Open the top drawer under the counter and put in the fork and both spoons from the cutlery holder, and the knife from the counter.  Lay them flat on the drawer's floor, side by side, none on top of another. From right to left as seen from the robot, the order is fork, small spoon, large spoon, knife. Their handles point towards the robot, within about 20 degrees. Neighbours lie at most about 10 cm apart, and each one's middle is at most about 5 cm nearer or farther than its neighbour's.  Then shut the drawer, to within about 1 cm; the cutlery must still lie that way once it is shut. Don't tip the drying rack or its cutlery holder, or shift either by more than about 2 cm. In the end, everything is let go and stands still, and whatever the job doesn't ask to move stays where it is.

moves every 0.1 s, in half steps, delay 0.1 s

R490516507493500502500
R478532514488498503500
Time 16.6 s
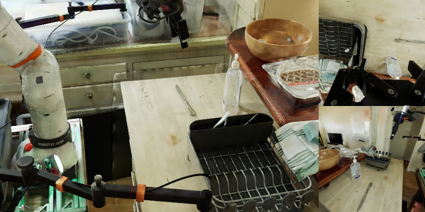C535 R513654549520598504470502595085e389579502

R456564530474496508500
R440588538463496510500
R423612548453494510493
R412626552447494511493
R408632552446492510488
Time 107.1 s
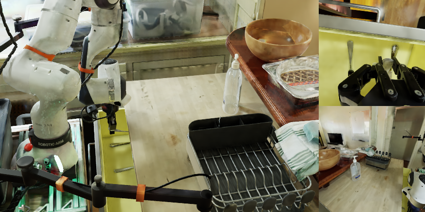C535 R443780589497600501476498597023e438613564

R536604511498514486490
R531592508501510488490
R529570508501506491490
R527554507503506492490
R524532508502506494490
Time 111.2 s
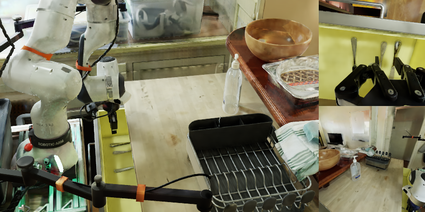C535 R446774586501600499474501596036e434606560

R562350414476440482500
R578362410474438481500
R597372407468432479500
R611382402464426479500
R623388402460422481500
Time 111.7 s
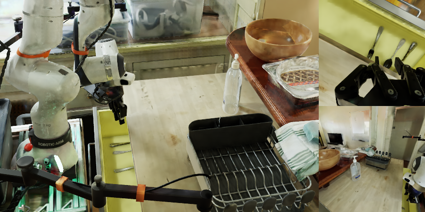C535 R457752573512598486443519580036e430587537

R632392403457420481500
R643392402453420483500
R651392397449418482500
R657392397446416483500
R663392398444416482500
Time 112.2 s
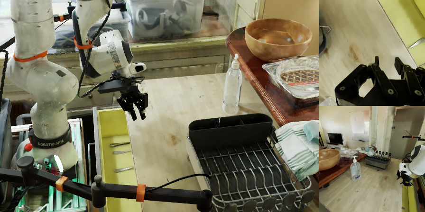C535 R479737556532590470416542535036e425581522

R665390402443416483500
R667390404440418484500
R667388404439418482500
R667386406437420481500
R656390411440426484500
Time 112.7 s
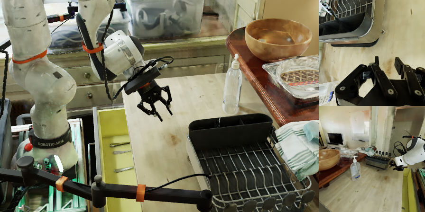C535 R509720537560572465420550467036e422578511

R644394417443432483500
R631402425447438484500
R621408432449442485500
R602422445459452488500
R583432457467462491500
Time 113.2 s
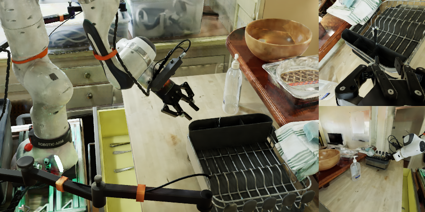C535 R528707525576557470442540428036e421578505

R557450472479476495500
R538462485486486495500
R526470492492490497500
R522472494495494496500
R522472494497494498500
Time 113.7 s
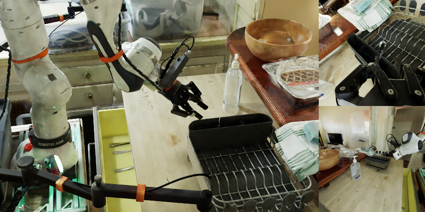C535 R535703521580553474452532419036e421578504

R522472494498496496500
R517476493
R511482495
R504492498
hold
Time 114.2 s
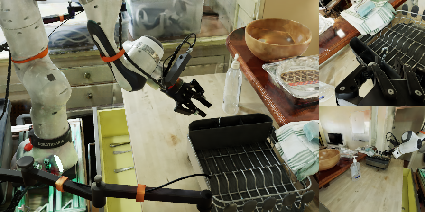C535 R537700520582552474454532417036e420578503

hold
R498502503
R498504503
hold
hold
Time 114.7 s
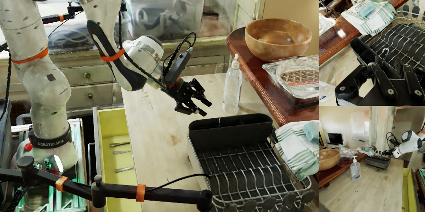C535 R537700521582551475454532417036e420578503

R498504499
R498504499
R498504499
R498504499
R498504499
R498504499
R498504499
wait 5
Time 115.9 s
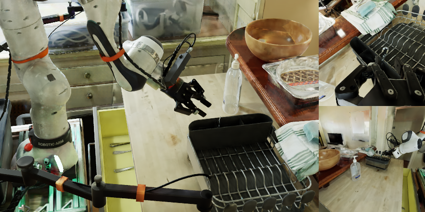C535 R537700521582552475454532417036e420578503

hold
R516506492504508501500
R532516486510514503500
R552526479513520502500
R568536478515520503500
R567540482511514505500
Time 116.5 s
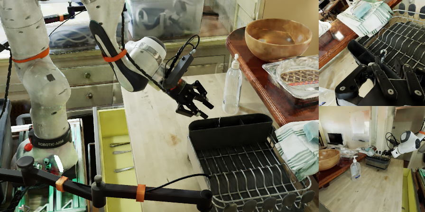C535 R540701518580552472449536422036e423578505

R562542486508508506500
R553536489504504505500
R547530490
R536520494
R527510497
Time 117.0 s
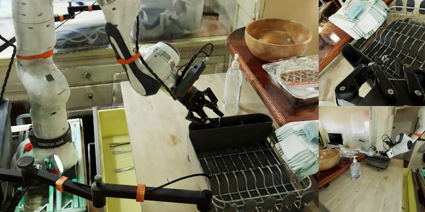C535 R547707515578555469444538426036e432581511

R519504501
R514500501
R513498502
R512498501
R512498501
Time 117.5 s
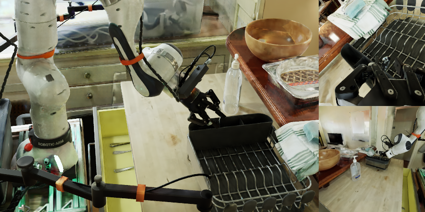C535 R549708515577555469444538426036e435582512

R507500500
R503500502500498500464
R500502503500498500464
R499502504500498500466
R500500503500500500476
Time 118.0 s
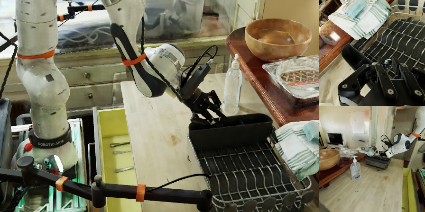C535 R550708515578555470445538426021e435582512

R499500502500500500483
R499500502500500500483
R499500502500500500483
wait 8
R499482502
R500464500
R500444500
R500424500
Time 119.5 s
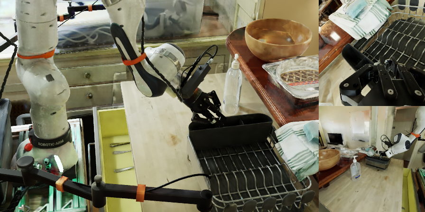C535 R551708515578556470445538426018e434582511

R500400497
R496382495
R494372491
R491368489
R487384483
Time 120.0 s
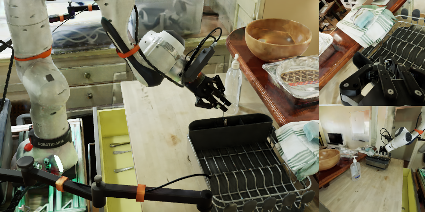C535 R553692517578555470445538426018e426579506

R484402481
R480438480
R477468481
R479488482
R480498483
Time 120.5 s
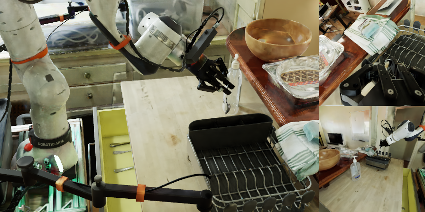C535 R554677517579555471446540426018e416577500

R483498483
R483496483
R485494487
R489494492
R492494497
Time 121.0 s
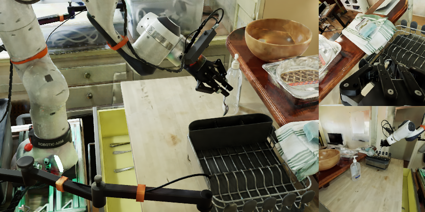C535 R552678515578556470445538426018e415577499

R496498499
hold
hold
hold
R504502501
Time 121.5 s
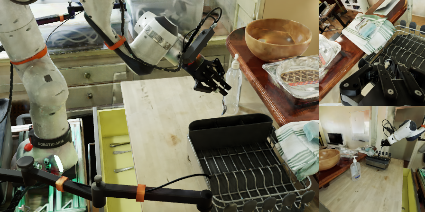C535 R551677514578556470445538426018e413577498

R504502501
R504502501
R504502501
R504502501
R504502501
R504502501
R504500501
R504500501
R504500501
R504498501
R504498501
R504498501
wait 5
R479496512507504500490
R462492522513508502490
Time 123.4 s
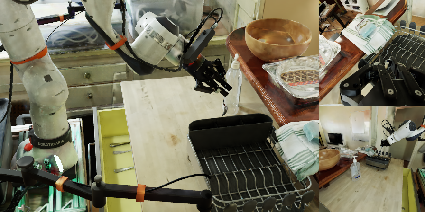C535 R551677514578556470444538426017e413577498

R419496540520516507490
R380502553523520512490
R342518561521524518490
R319532559518526523490
R309546552514526525490
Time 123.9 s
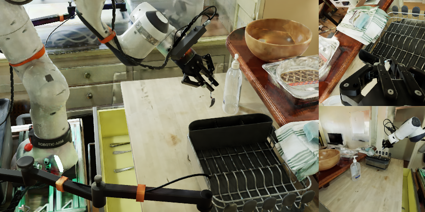C535 R539679524569565468433543440017e408577497

R308558546510524527490
R313564542506524526490
R319568539504524525490
R330566537502524524490
R340566532502524521490
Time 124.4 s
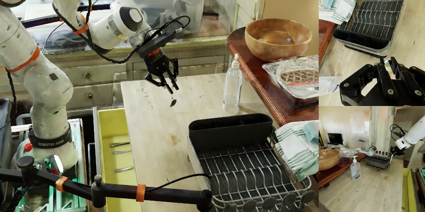C535 R506692536551577462417533456017e399578493

R356560529501522518490
R366558524501522516490
R375558523499520514490
R379560521498520513490
R381562520498520513490
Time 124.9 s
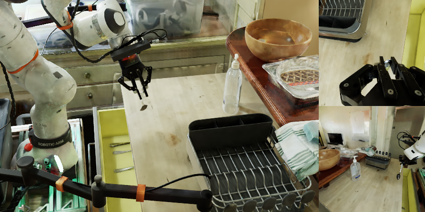C535 R480703544535583457408523469017e399578494

R384564520499520512490
R387568519500520510490
R390570519501522508490
R395578518505524506490
R399588520508526503490
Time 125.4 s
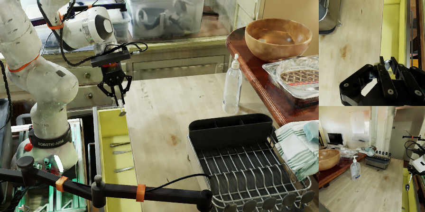C535 R459715549523586454403517482017e404577501

R410602521511534498490
R419614523514542495490
R437624526519552491490
R449632530520560490490
R470628530525568486490
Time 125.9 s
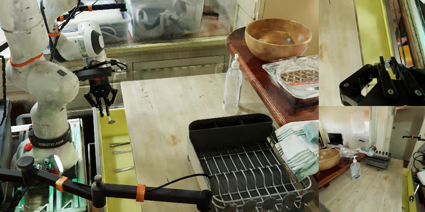C535 R443734555515590458402520508017e412578516

R489622532528574486490
R501612536532580486490
R511602535535584489490
R518588540539588491490
R522576541539590494490
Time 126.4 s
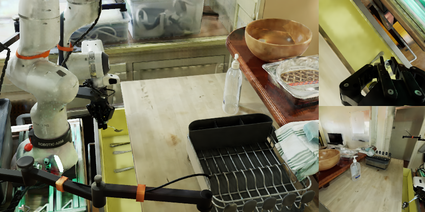C535 R439754562506596473421521557017e427586535

R526570546538590495490
R529570548536588499490
R530582547528576498490
R533596544523564499490
R532604534514546498490
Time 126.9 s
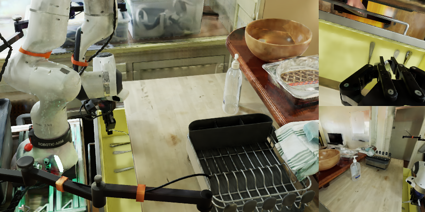C535 R444766571499600496465503594017e435598551

R533610526508532496490
R530606520502518494490
R528600516501510491490e487612582
R524594515501504491490
R518590513501500491490
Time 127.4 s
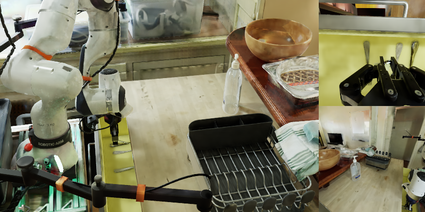C535 R449784575501600500485500599017e434618570

R510580510502496494490
R508572506502494497490
R505558504501494498490
R506546502
R505528504
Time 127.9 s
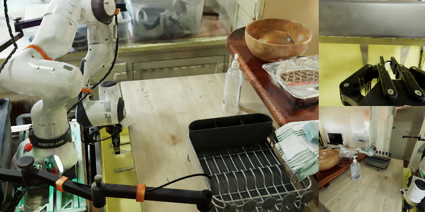C535 R450798576504600499485501599017e432633578

R505512504
R504504505
R502498504
R502498504
R502496501
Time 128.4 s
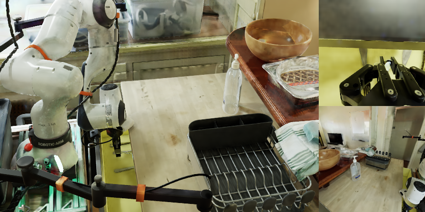C535 R450800576504600499485501599017e432636579

hold
hold
hold
R502498497
R501498496
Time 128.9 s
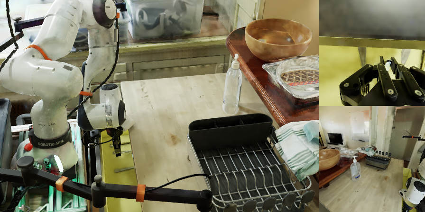C535 R450800577504600500483500599017e432636579

R501498496
R501498496
R501498496
R501498496
R500496497
R501498498
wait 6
R500498500500500500514
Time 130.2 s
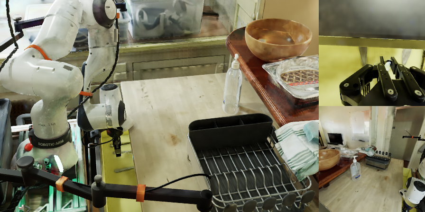C535 R450800576504600500483501599017e432637579

R500498500500500500513
R500498500500500500513
R500498500500500500506
hold
hold
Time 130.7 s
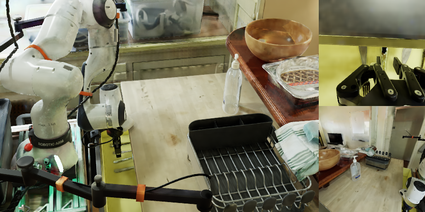C535 R450800576504600500483500599030e432636579

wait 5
R500476500
R500454500
R498432503
R494416505500500503500
R486408509498500506500e517388443
R480406510497500508500
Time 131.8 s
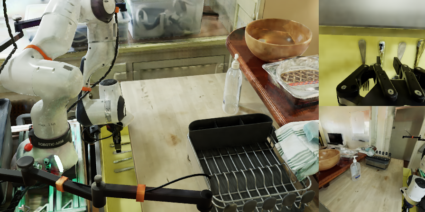C535 R451793577504600502484499599030e432629576

R477406515494500508500
R473406520494498508500
R469402529490496503500
R467398538487494498500
R462400556475488487500
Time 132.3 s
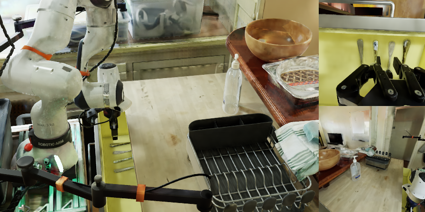C535 R447778581501600499483501598030e433611565

R458404571465484477500
R458418585458482467500e393444474
R458432598454480461500e389480506
R463456592459482465500
R470476579465486470500
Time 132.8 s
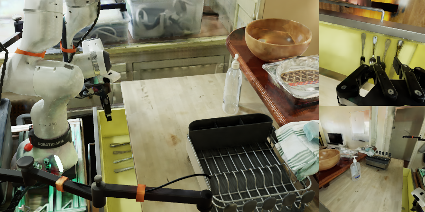C535 R440762593517596478472526592030e420597557

R488496551478494479500
R502510531488500486500
R507520517493504492500
R508518513496504495500
R505516514496504495500
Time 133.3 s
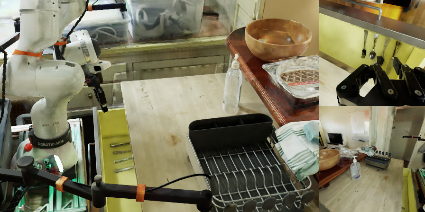C535 R437758599527591469469539587030e412598559

R507512515498504496500
R504510515
R500510510
R498506506
R496502502
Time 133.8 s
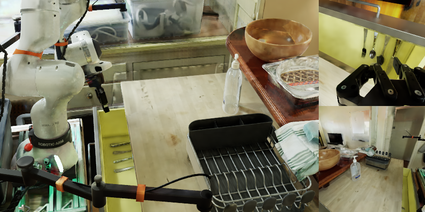C535 R438760601529590468471540587030e412600561

R496498499
R496496499
R497496498
R497496498
R500496497
R500496497
R500496497
R500496497
R500496497
R500496497
R500496497
R500496497
R500496497
R498498496
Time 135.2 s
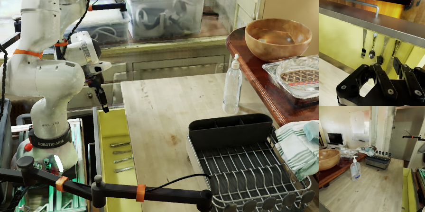C535 R437760601529590468471540587030e412600562

R499498494
R500500497
hold
hold
hold
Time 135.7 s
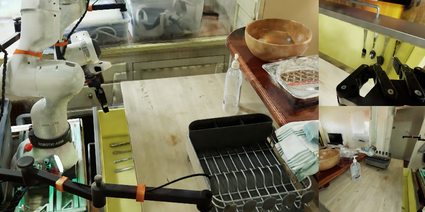C535 R437760601529590468471540587030e412600561

R480500503496502495493
R460498508491502489493
R428500514486504478481
R402504525484502468487
R393522531482502460479
R395546532482500457489
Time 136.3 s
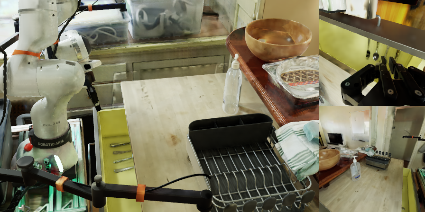C535 R425757600538584460478550584010e404603564

R417576529484498454490
R440598528485496452500
R471624523489492450500
R492642521492488447500
R516644522496484448500
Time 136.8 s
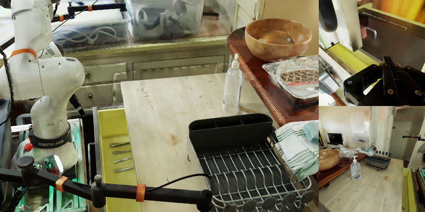C535 R411766600556569455489561579000e388617571

R534640522499482450500
R550618526501484464500
R558596530503488475500
R566562535503492485500
R571536539504494491500
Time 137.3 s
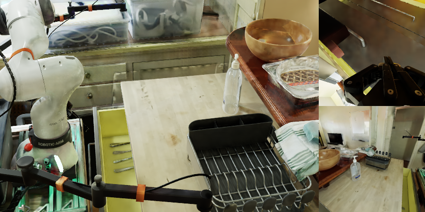C535 R415785599572554457497565576000e378640578

R584522541505494494500
R595520539502494497500
R615522539503494500500
R643522545501492498500
R664522547501492498500
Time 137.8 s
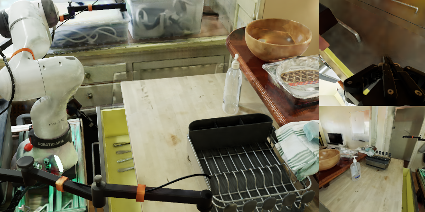C535 R426786602573552456500564577000e381643580

R672522546501490498500
R666522544501490498500
R655522541500490500500
R626522537500490500500
R602522533498490499500
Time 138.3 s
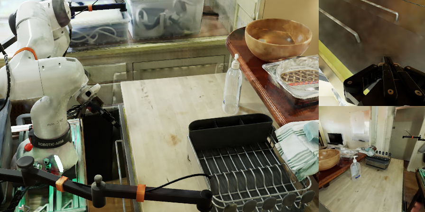C535 R452786607573553456501563578000e390644583

R580522529498490499500
R564524527498490499500
R547524524498490499500
R535524523500490497500
R529524521500490497500
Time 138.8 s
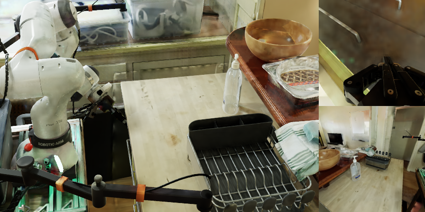C535 R462786608573553456501563577000e395646584

R526524522501488498500
R526524522500490500500
R526524522500490500500
R524520518500490497500
R521516515500494497500
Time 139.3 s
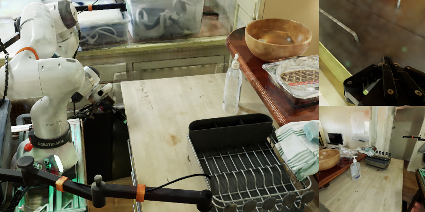C535 R463788610574553458499563577000e395647584

R515510511e510512503
R505504506
R505498504
R504496501
R506494499
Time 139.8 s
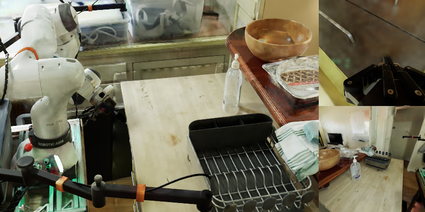C535 R465790611575552460497564577000e395650585

R506494499
R482490494
R458486487
R425482477
R392478468
R378452468500504500515
R375426464501504498514
R377398462500506500536
